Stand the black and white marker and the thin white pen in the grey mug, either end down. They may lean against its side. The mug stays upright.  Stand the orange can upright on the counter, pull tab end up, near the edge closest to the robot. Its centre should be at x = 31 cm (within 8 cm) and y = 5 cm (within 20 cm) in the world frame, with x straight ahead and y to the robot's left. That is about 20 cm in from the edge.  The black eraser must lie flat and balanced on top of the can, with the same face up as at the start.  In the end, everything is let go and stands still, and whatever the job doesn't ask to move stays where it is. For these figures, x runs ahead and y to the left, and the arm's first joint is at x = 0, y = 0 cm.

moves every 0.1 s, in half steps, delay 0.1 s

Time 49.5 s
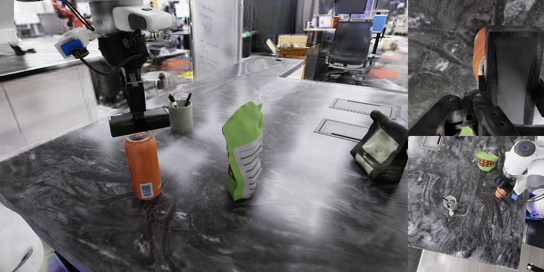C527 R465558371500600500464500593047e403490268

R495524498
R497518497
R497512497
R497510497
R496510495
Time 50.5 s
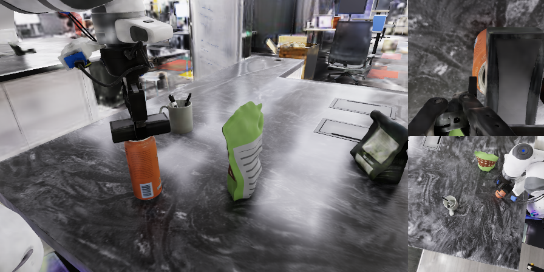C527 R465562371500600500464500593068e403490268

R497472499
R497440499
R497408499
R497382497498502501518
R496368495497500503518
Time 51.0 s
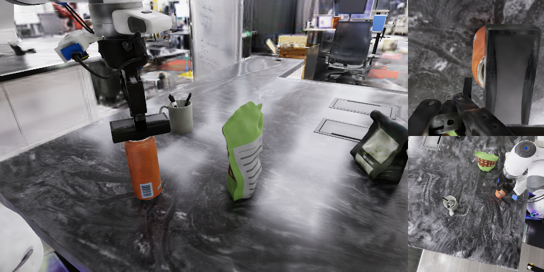C527 R465558371501600501464499593072e403491267

R494380496497500503514
R494396496
R493432499493500505500
R494460500493500505500
R494478502492500506500
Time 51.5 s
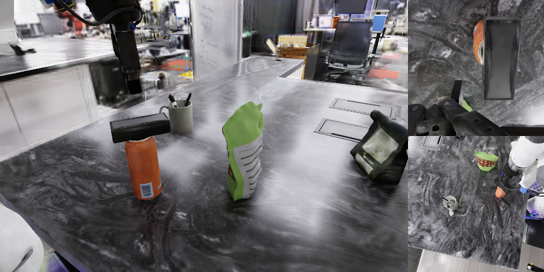C527 R466539370502600503464498593089e403490267

R494486500493500505500
R494488500493500505500
R493486499493500505500
R494486500495500504500
R494490502
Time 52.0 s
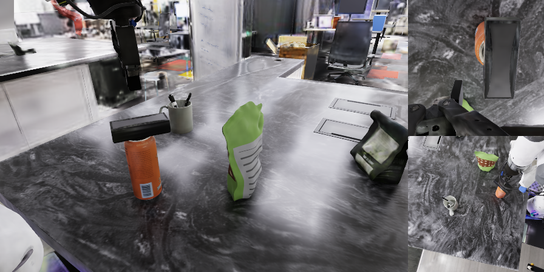C527 R465538370501600501464500593089e404490269

R496496502
hold
hold
hold
hold
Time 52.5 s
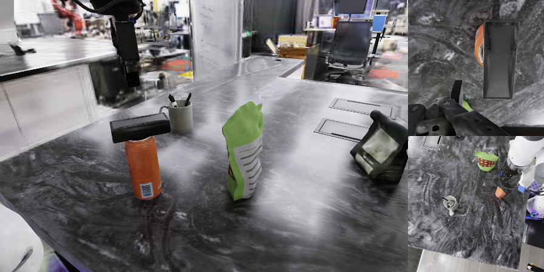C527 R465537371500600499464500593089e404489270

hold
hold
hold
hold
hold
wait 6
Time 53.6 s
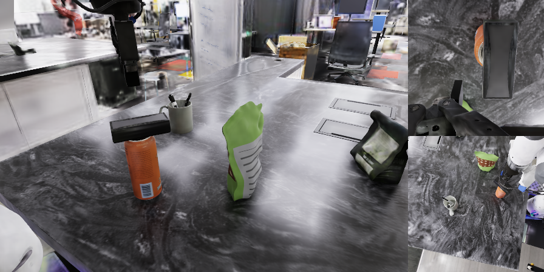C527 R465536371500600500465500594089e404489270

hold
hold
hold
hold
hold
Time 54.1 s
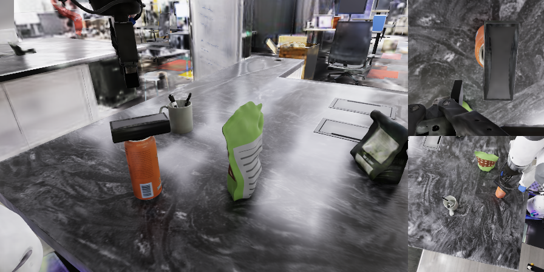C527 R465537370500600500464500593089e404489270

done
